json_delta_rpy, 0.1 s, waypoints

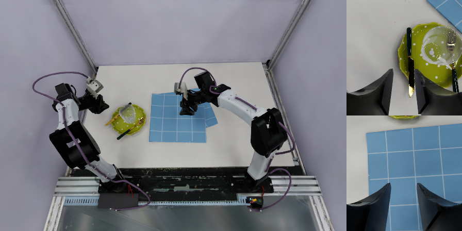R 334 11 155, 6 81 -58, 100 -8 -2, 43. L 371 397 159, 63 -55 -55, -66 -75 -2, 33. Camera -162 26 955, 50 3 -87, 0 -100 -3

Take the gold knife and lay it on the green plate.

{"right": {"position": {"x": -0.4, "y": 0.3, "z": 0.3}, "rotation": {"roll": -0.6, "pitch": -0.2, "yaw": 0.1}}, "left": {"position": {"x": -13.1, "y": -3.2, "z": 21.2}, "rotation": {"roll": -1.9, "pitch": 0.2, "yaw": -0.6}, "grip": 0.38}}
